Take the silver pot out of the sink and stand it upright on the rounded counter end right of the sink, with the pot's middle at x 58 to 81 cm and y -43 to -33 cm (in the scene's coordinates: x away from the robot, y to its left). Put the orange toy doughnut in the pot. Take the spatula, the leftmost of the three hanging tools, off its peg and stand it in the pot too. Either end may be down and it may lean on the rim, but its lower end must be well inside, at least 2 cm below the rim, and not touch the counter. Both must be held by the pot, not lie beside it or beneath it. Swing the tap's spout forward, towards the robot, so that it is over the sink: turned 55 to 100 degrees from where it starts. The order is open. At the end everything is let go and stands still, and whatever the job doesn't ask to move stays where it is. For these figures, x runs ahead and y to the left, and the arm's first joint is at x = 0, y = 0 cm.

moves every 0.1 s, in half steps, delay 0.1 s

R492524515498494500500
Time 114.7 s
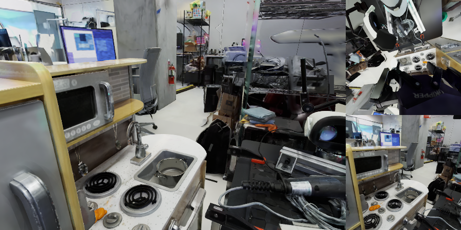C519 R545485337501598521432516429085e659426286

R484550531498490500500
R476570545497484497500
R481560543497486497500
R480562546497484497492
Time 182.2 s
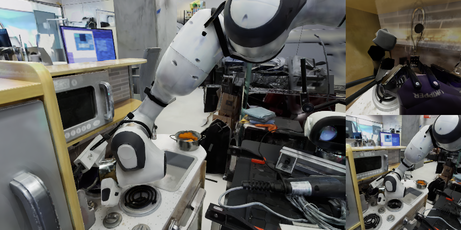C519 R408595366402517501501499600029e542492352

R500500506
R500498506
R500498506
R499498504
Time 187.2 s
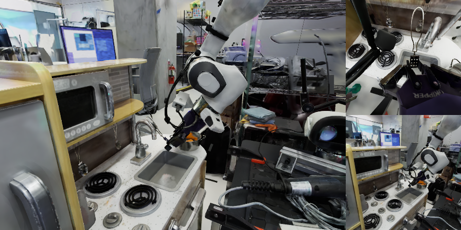C519 R497586408435575511517500599028e577441371

R534500591494508482490
R520502582495510486490
R517512587495510486490e511532530
R520524592496512484490e505538530
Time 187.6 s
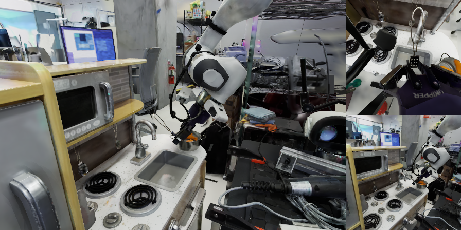C519 R503585416442580511518500598028e581442373

R522530599495512480490
R510526583496512484490
R511526587496512484490
R517528595496512483490
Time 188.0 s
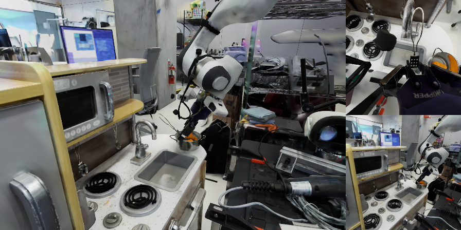C519 R508588426449586510521501598028e582444375

R519530604497512481490
R505522584498510485490
R505522586496508484490
R505526592496508483490
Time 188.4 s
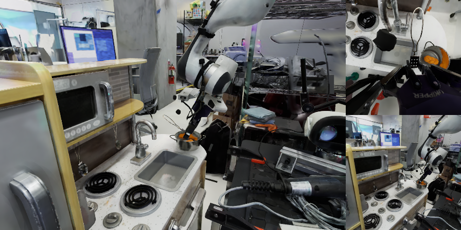C519 R514591437458590510525501597028e576446373

R512528600495508480490
R506526588496506483490
R504526582498506485490
R500524574499504487490
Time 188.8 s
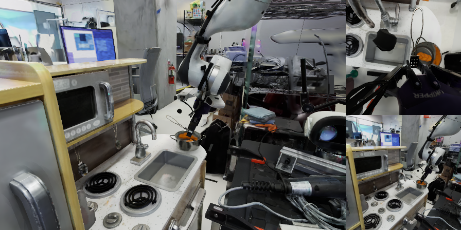C519 R519594448467594509529502596028e570450372

R497522569499504487490
R496518563499502487490e463552501
R492516556499502489490
R489514551501502490490
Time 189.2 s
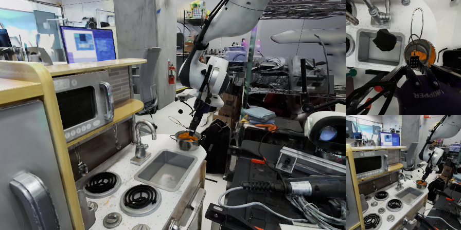C519 R522596454471595508531501595028e568454372

R487512544500502492490
R487510542500500492490
R490510541500500492490
R492508541500500492490
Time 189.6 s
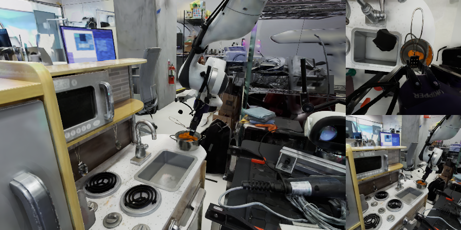C519 R523597457473596508532501595028e566457372

R489506536500500492490
R486504531500500494490
R483504527
R482502522
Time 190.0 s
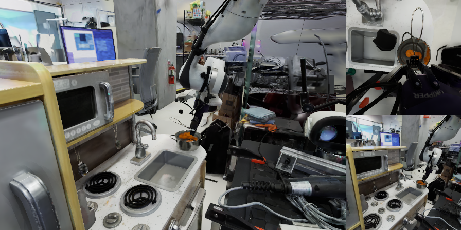C519 R524598459475596507532501595028e565458373

R482502520
R484502521
R485502519
R488500515
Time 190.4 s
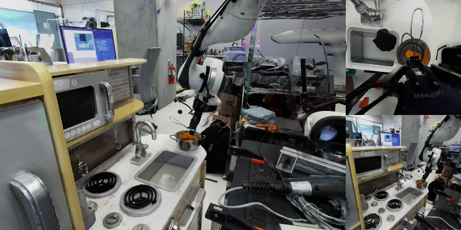C519 R523598460476597507532501595028e565460373

R493500511
R497500505
hold
hold
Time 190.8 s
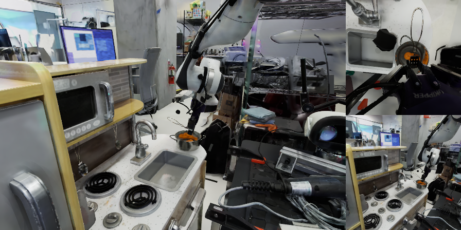C519 R521599462477597507532500595028e564461373

R502496499
R500496498
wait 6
R502516499
R503532497
R504544499
R502552499
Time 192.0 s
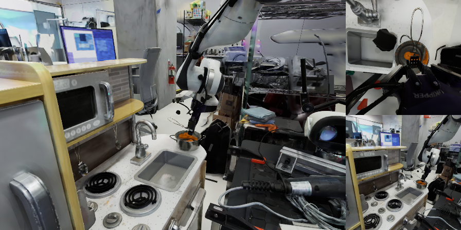C519 R522600462477597507532501595028e564462373

R499550504
R494544509
R491536512
R490532514505500503490
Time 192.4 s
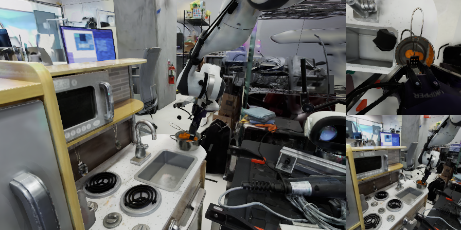C519 R523605460478597505532502595028e563465374

R490530514505500503490
R490532514507500504490
R492528515507500504490
R493524513507500504490
